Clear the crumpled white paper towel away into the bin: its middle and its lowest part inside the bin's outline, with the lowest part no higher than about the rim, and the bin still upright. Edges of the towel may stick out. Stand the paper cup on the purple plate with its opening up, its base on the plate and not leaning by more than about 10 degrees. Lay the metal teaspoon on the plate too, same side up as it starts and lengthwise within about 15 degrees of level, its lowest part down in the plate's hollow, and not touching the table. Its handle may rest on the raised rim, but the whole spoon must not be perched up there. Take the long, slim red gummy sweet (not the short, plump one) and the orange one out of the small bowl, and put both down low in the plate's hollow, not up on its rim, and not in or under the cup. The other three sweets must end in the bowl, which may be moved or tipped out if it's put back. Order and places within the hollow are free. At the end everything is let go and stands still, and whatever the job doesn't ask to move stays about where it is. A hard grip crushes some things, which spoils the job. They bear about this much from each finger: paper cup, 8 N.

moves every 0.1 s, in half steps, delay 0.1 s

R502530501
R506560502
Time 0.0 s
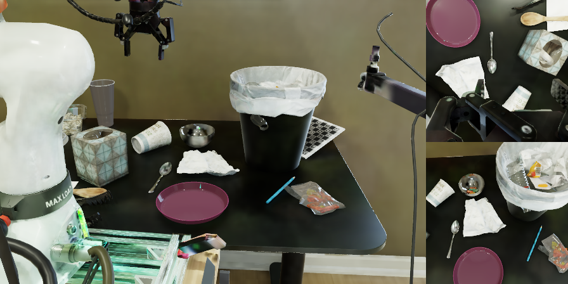C523 R455555501494600497403495524088e427450395

R506560502
R506578502501500498500
R509584501502498497500
R511594502
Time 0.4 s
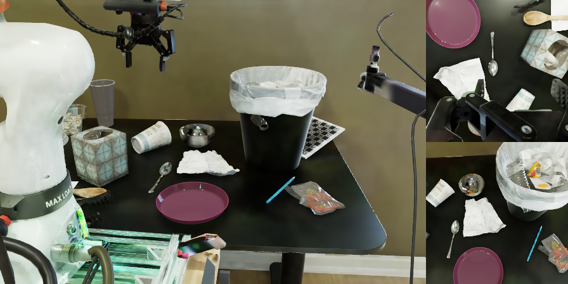C523 R456564502494600496403496525088e428450399

R510576499
R510578499504498498460
R513580501504498498460
R513590501505496496460
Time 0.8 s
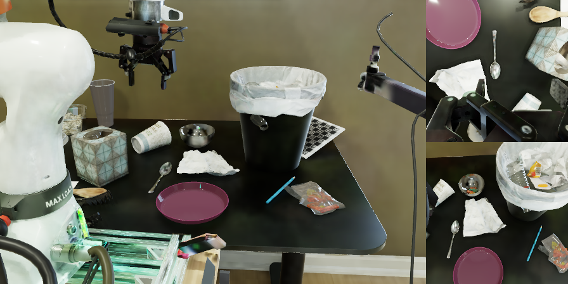C523 R457576502496600497403497525081e429451405

R511574498504496498460
R511578498501496498462
R512582500501496498472
R513590501504498498481
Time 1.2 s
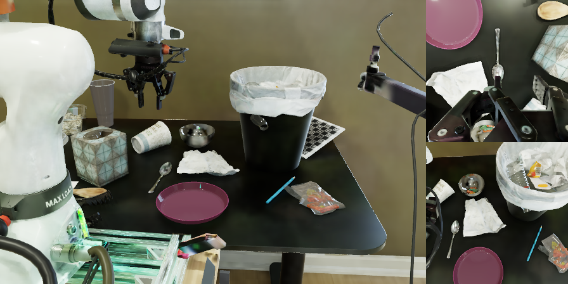C523 R457587502497600497403498525042e431452412

R511576502503498499491
R512580500
R511584502503498499500
R512592503
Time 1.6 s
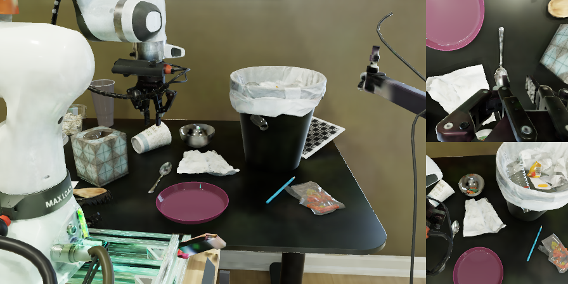C523 R459599502499600498403499524028e432455421

R511576502
R511580502
R509576504503498499500
R510572506
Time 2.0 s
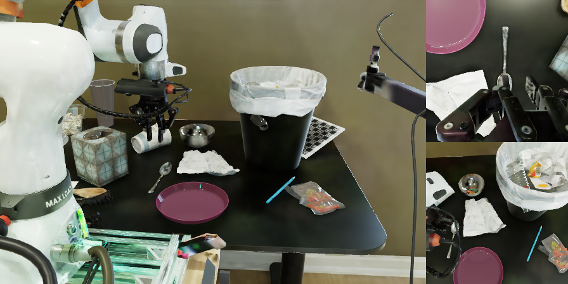C523 R460611502500600498403500524028e434459430

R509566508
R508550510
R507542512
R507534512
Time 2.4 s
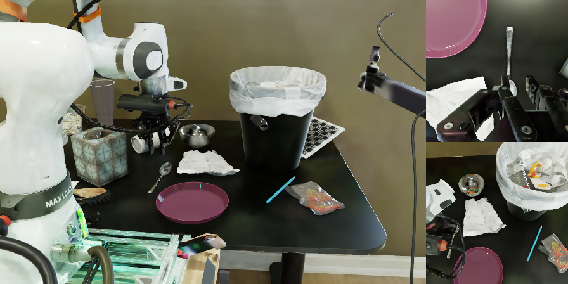C523 R460620502500600498403501524028e435464438

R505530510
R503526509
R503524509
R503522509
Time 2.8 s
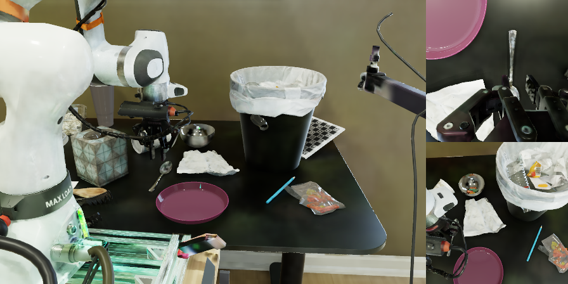C523 R461625502501600498403501524028e436466441

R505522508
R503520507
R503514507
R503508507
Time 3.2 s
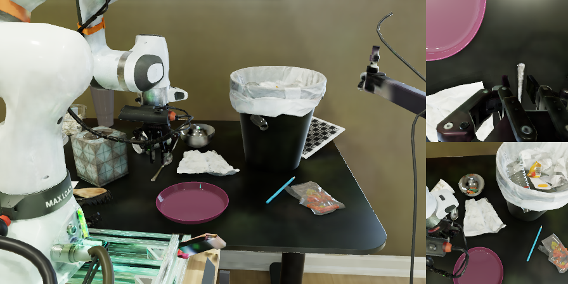C523 R461628502501600498403501524028e437468443

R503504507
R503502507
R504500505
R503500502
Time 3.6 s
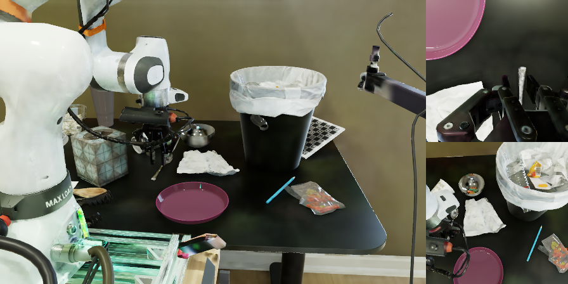C523 R461628503500600499403500523028e438469444

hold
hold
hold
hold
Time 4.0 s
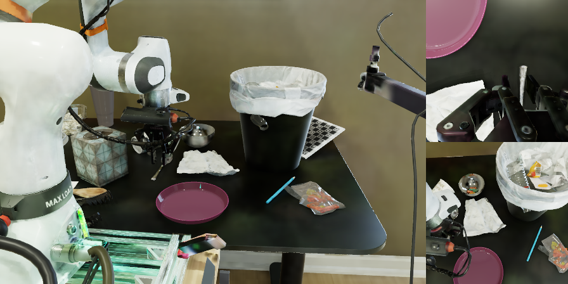C523 R461628503500600499403500523028e438469444

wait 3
R498504522
R498506544
R496510562
R497512564
R494514558
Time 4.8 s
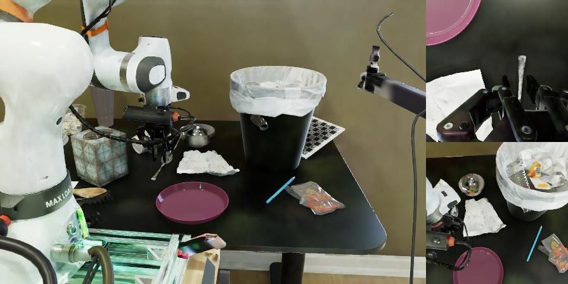C523 R461628509500600501402500522028e438471446

R493514548
R491510532496504500500
R491508525496506500500
R490506520496506500500
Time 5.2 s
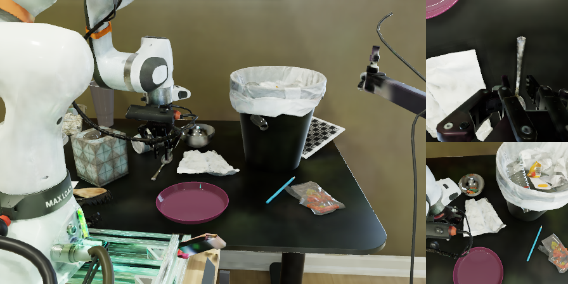C523 R462630516500600502402499521028e438474449

R491504518496506500500
R491502518496506500500
R491502518493506500500
R491502518493506500500
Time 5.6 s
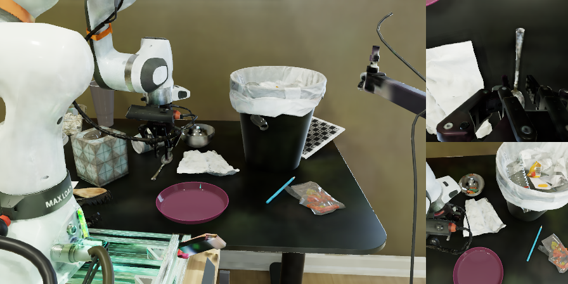C523 R461631519500600503402499521028e438475451

R492502512494506498500
R494502506496506500500
R496500500494506498500
R497500498494506498500
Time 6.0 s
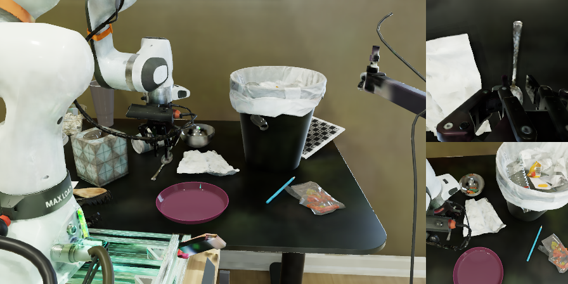C523 R461631521500600502402499521028e438476452

R497498498494506498500
R495498497494506498500
R498498496496504500500
hold
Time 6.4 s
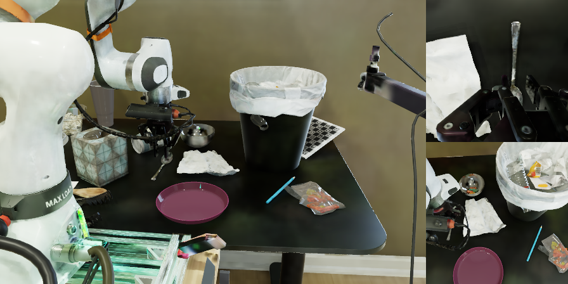C523 R460631521500600501403499523028e438477452

hold
R504498498
hold
hold
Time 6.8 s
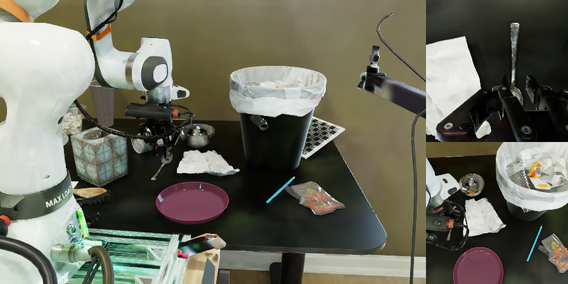C523 R460631521500600500403500524028e437477452

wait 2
R499506502
R501510503
R500514504
R500518507
R499522509500498500500
R499522509
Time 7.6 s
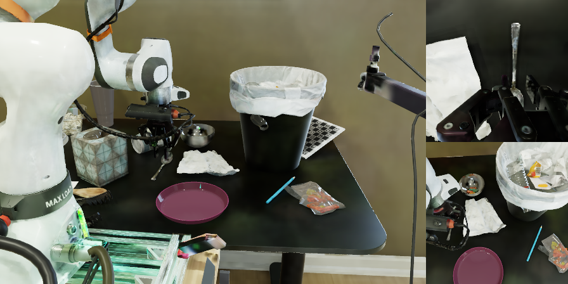C523 R460632521500600499403500524028e437477453

R501524510
R501524510
R501522510
R499524509
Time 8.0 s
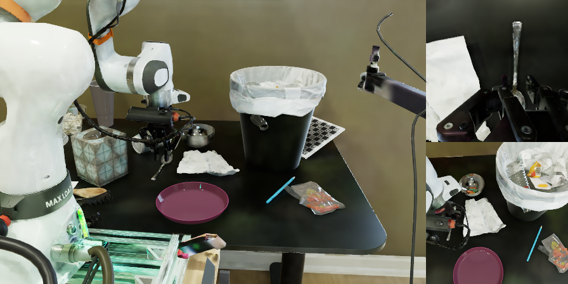C523 R461635521500600499403500524028e437479455

R499524509
R499522509
R499522509
R498524511
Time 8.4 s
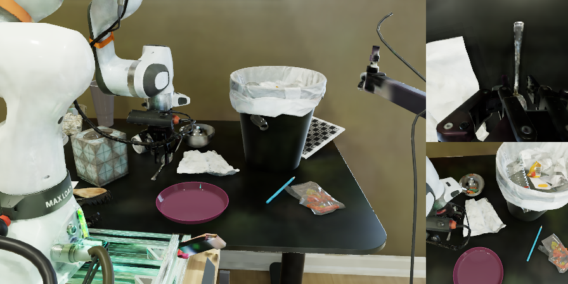C523 R461637521500600498403500524028e438481456

R498522511506498499500
R498522511506498499500
R498522511506498499500
R498520511506498499500
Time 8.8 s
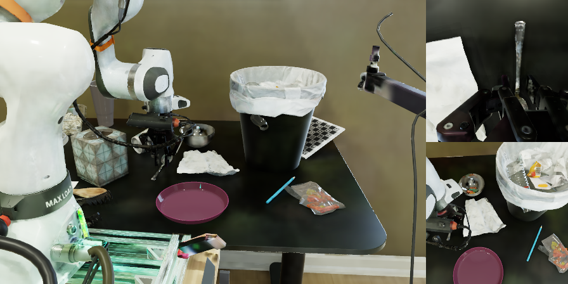C523 R461639521500600497403501523028e438483457

R498520511506498499500
R498520511
R499520509
R499520509
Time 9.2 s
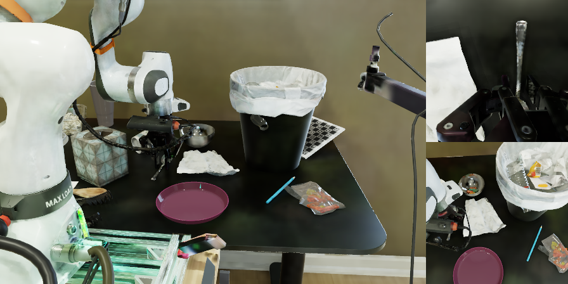C523 R461641521500600497403501523028e438484458

R500500500500500500500
hold
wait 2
R500500500500500500472
R500500500500500500472
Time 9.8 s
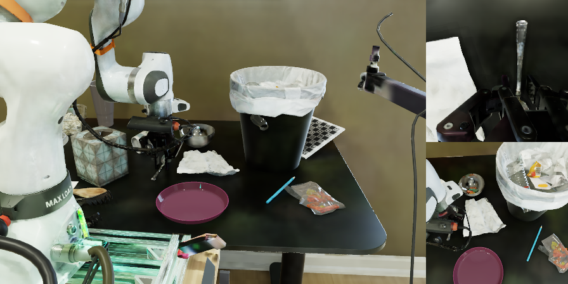C523 R461642521500600497403501523027e438484459

R500500500500500500474
R501500498500500500484
R501500498500500500494
hold
